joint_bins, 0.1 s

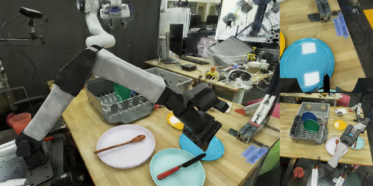R joints -35 132 103 -22 -14 -19, 474 -302 83, 64 -15 -75, -20 -98 3, 36. Camera 75 -520 487, 52 74 -42, 81 -58 -4

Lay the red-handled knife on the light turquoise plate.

128 126 128 128 128 128 124
